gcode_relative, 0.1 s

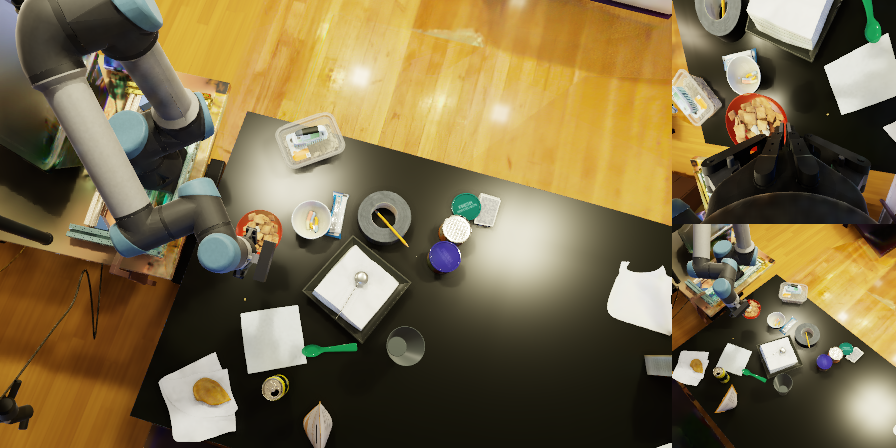R 358 -200 209, 1 21 -98, -5 -98 -21, 3. Camera 616 -389 1405, -5 25 -97, 97 22 0

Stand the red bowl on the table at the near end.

G91 G1 X-12.3 Y-2.9 Z2.1 A0.0 B0.0 C0.0 S0.3
